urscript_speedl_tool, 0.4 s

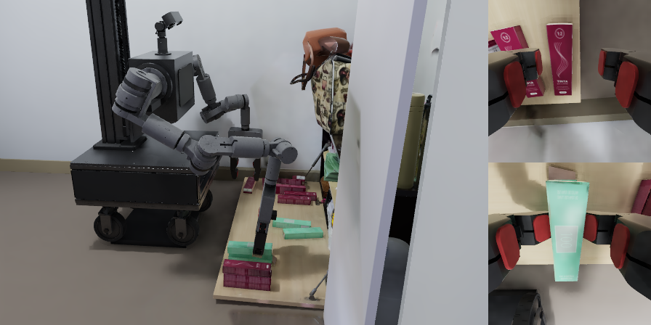R 53 915 1483, -15 99 1, -10 -1 -99, 23. L 9 883 2199, 0 98 18, -97 -4 22, 106. Camera 973, 0 34 94, 100 0 0

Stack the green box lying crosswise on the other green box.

speedl(in_tool([-0.002, 0.006, 0.030, -0.01, -0.03, 0.01]), a=5) # right
rq_move(115) # right
speedl(in_tool([0.000, 0.000, 0.000, 0.00, 0.00, 0.00]), a=5) # left
rq_move(2) # left
